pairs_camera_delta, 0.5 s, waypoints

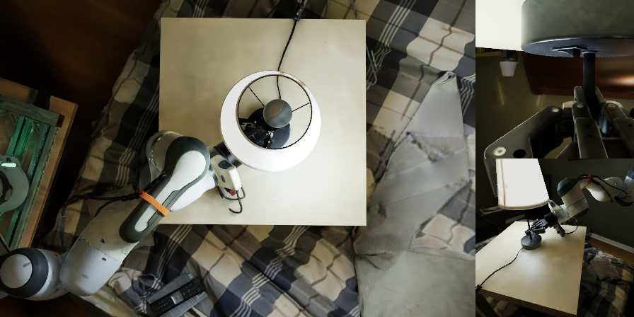R 86 -83 1398, 77 -53 36, -58 -81 4, 11. Camera 1895, 0 -6 -100

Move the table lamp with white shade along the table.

position x=-12 y=-2 z=+4 rotation rx=+0.2 ry=+0.6 rz=-0.6 grip=+44
